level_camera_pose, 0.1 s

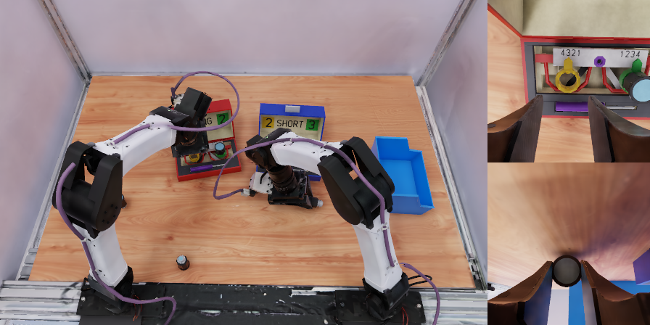R 154 922 449, 31 95 -6, 16 2 99, 29. L -161 862 578, -10 86 51, 98 1 18, 45. Camera 942, -2 85 53, 100 2 0
R538730362531595494516502599029 L460715394490586551598501518045

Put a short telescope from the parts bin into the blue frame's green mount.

R538719365511598482517516597019
